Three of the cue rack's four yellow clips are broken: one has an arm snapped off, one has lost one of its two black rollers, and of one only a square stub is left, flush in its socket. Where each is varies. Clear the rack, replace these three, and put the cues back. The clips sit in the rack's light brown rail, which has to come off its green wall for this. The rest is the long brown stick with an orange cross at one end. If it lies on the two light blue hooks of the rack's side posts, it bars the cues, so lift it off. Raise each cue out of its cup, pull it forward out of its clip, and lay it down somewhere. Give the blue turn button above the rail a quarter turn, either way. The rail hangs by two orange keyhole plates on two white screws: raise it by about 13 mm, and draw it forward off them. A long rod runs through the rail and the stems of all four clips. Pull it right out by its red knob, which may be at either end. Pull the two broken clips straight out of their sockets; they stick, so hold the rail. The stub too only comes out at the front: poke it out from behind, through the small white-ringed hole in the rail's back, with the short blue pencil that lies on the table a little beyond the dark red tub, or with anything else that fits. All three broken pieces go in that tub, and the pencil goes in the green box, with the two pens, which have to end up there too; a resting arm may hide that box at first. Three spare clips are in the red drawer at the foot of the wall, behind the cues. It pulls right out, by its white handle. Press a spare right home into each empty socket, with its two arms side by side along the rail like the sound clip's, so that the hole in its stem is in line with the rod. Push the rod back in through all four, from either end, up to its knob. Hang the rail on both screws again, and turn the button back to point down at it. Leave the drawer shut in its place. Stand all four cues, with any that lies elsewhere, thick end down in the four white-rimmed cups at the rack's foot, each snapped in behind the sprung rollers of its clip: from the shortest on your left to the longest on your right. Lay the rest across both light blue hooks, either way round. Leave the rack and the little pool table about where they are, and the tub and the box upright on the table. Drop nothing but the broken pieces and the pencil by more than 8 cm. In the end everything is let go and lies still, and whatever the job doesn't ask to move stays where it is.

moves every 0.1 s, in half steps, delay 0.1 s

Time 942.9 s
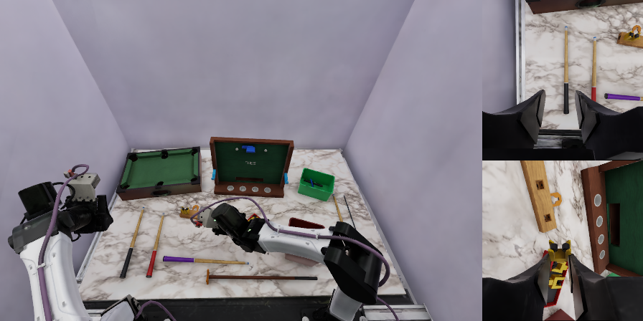C547 R493690355466564569528438573027 L396658337497571570600500505041

R409418540528544565490
R412420537528544565490
R416424535528544565490
R418426532528544565490
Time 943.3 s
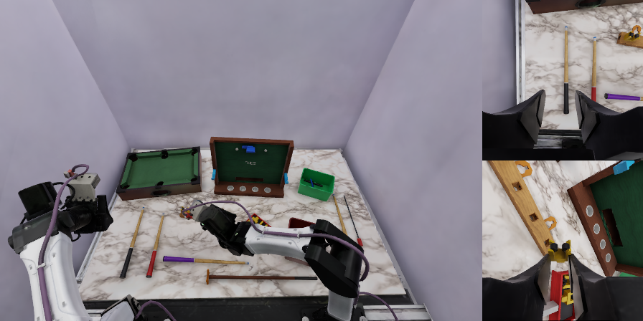C547 R484689358469553579550438561027 L396658337497571570600500505041

R423426533527544566490
R427426532527542566490
R431428530527542566490
R434430527525542565490
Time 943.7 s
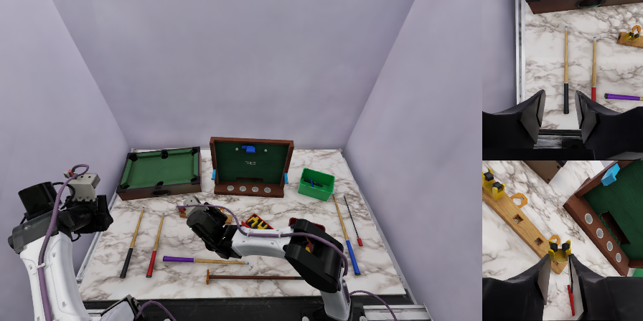C547 R476689361475541588569444546027 L396658337497571570600500505041

R439434524525542565490
R442438521525542565490
R449442519525542565490
R452444519525542565490
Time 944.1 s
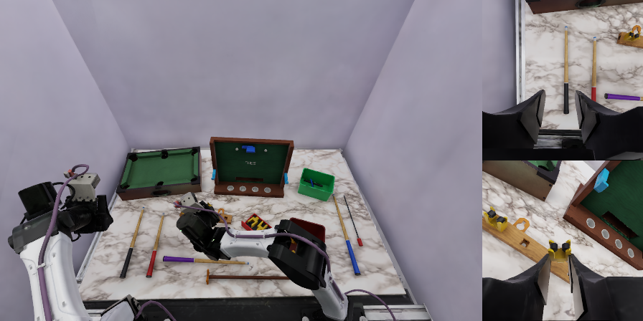C547 R470688364484530594584454529027 L396658337497571570600500505041

R457448518525542565490
R460450515525542565490
R465454512525542565490
R469458508527542563490
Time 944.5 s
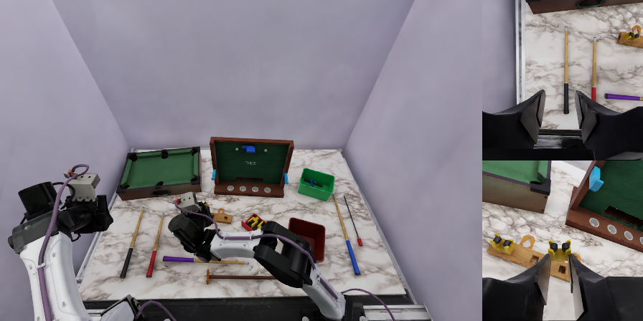C547 R466689367496521598594469511027 L396658337497571570600500505041

R475464504525544565490
R479470503527544566490
R476476500522534557490
R473486498517522541490
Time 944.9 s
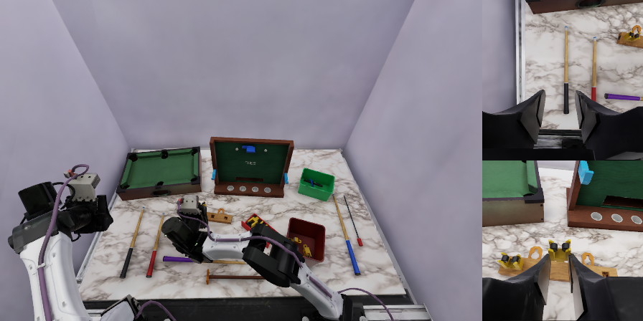C547 R464691369510513599599488492027 L396658337497571570600500505041

R471490496513514533490
R469488496512508526490
R471482496510506525490
R471476496508504521490
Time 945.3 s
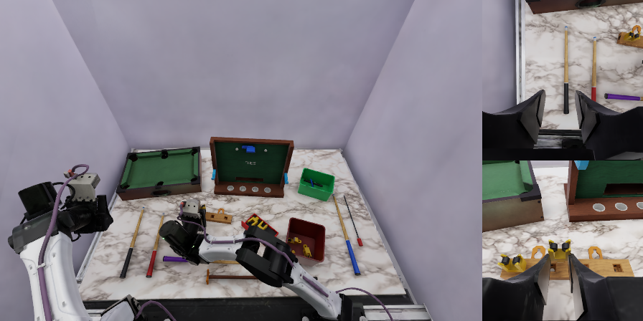C547 R463696369515512598599495486027 L396658337497571570600500505041

R474472496508502521490
R474472496508502518490
R476478494507500514490
R476484494506500511490
